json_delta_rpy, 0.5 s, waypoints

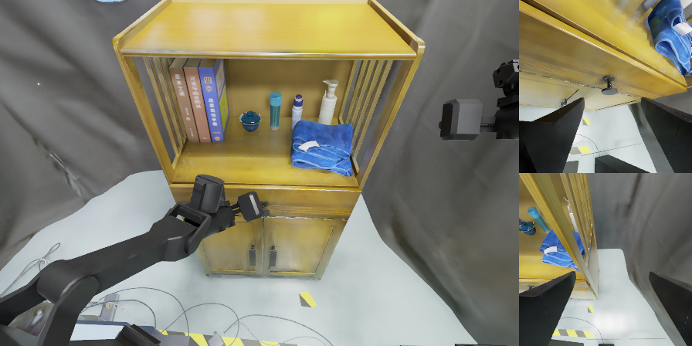R 347 -299 449, 77 1 -64, 1 -100 -1, 86. L 339 137 171, 68 -41 -61, 0 -83 55, 67. Camera -45 71 719, 69 3 -72, 4 -100 0

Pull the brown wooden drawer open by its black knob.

{"left": {"position": {"x": -1.8, "y": -27.2, "z": -45.9}, "rotation": {"roll": -5.8, "pitch": 1.5, "yaw": -0.7}, "grip": 0.76}}
